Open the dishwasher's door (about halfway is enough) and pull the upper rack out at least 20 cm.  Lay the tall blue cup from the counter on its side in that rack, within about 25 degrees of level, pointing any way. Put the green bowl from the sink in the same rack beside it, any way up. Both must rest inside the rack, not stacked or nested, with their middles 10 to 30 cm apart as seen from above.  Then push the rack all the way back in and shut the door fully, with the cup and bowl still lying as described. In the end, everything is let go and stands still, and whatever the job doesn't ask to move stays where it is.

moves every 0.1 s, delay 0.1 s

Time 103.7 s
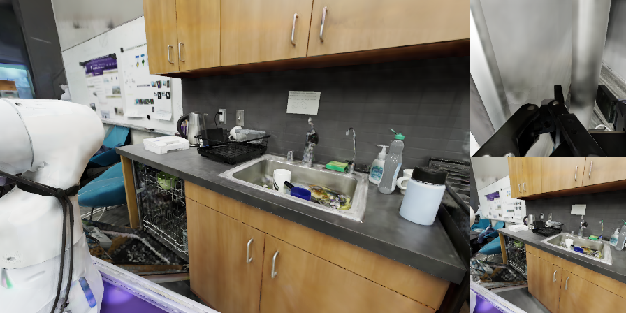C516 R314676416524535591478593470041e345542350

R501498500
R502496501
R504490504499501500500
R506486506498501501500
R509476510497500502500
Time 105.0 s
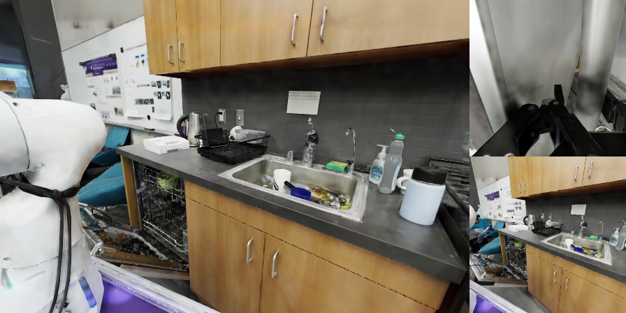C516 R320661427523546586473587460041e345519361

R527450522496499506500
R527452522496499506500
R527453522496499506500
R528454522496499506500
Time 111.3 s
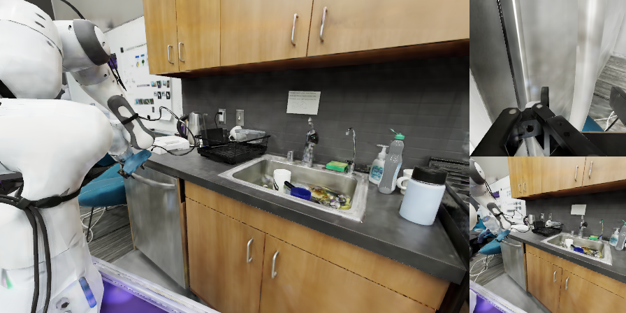C516 R373594489502579561450554432075e390468383

R498478459498500500514
R498490468498500500505
R498497476
R497499480
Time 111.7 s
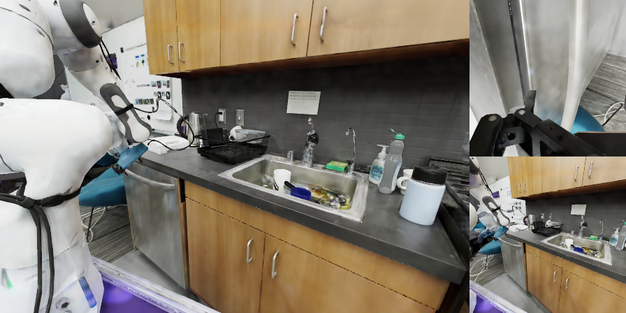C516 R373588483502580561450553432089e390461377

R495498482
R495497485
R497497489
R499497493
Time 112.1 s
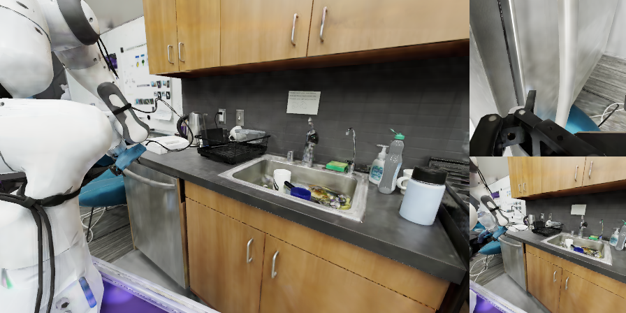C516 R372588479502580560450553431089e390460376

R502499498
R502500500
R501501502
R500502502
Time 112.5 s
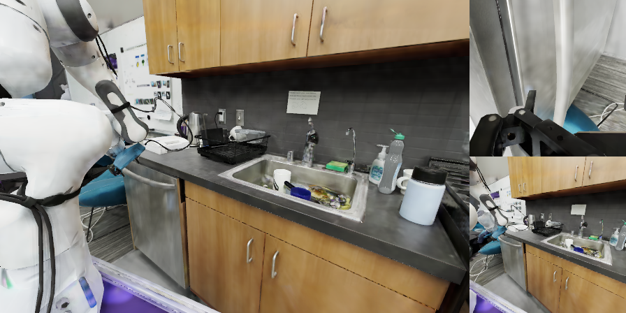C516 R372588478502580560450553431089e391458375

R499502502
R499502502
R499502502
R499502502
R499502502
R499502502
R499502502
R499502502
R499502502
R499501502
R499501502
R499501502
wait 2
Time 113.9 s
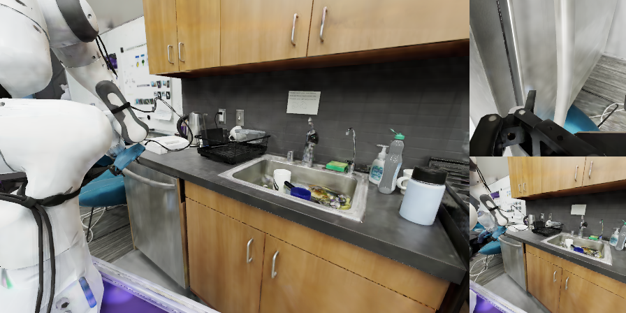C516 R372588479502580560450553431089e391459375

hold
hold
hold
hold
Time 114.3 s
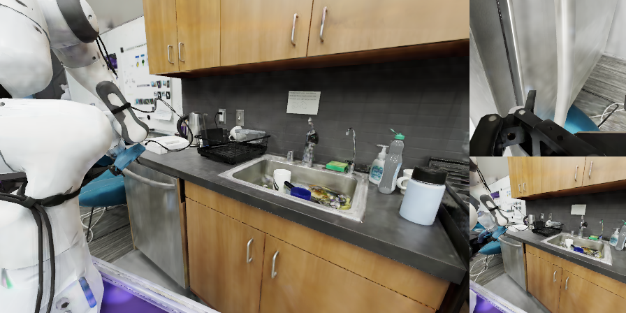C516 R372588479502580560450553431089e391459375

done
